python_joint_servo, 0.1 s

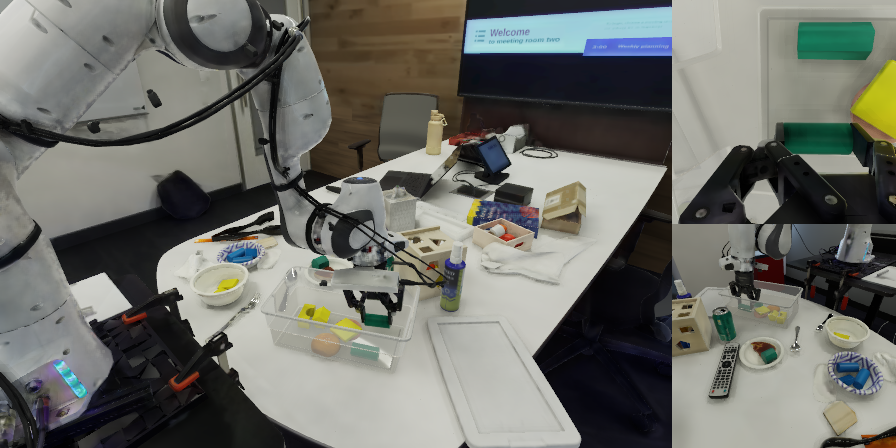R joints -15 50 -3 -114 -21 168 -24, 559 -172 47, 5 -12 -99, -44 89 -13, 60. Camera 13 -581 631, 64 63 -44, 69 -72 -2
arm.servo_j([-0.260, 0.880, -0.055, -1.989, -0.358, 2.941, -0.422])
arm.gripper.move(0.060)

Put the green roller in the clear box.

arm.servo_j([-0.255, 0.924, -0.056, -1.941, -0.355, 2.948, -0.418])
arm.gripper.move(0.020)
